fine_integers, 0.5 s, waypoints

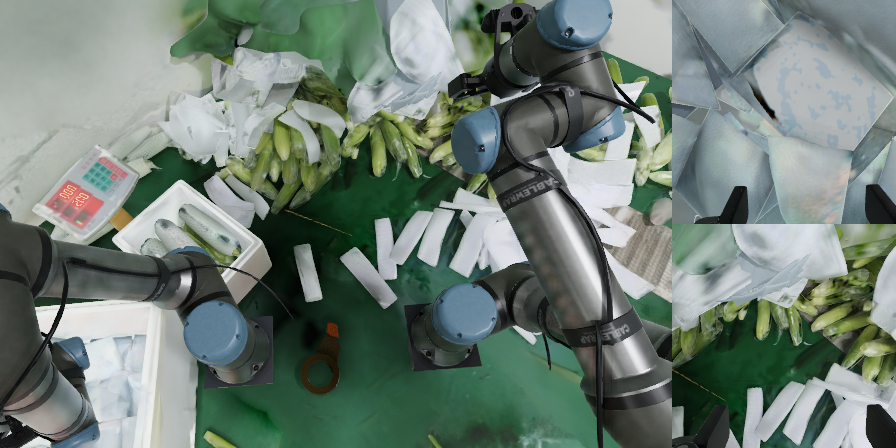R 376 -304 680, 49 1 -87, 2 -100 0, 88. L -138 751 236, -27 34 -90, -56 71 43, 78. Camera -195 13 1270, 46 -2 -89, -7 -100 -1
37599,-30430,67993,-30338,-255,-7932,8751,-13829,75106,23591,9618,-27603,-6263,7755

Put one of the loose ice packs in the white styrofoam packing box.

37601,-30428,67992,-30339,-257,-7932,8760,-14846,76480,20566,9621,-27591,-6292,7783
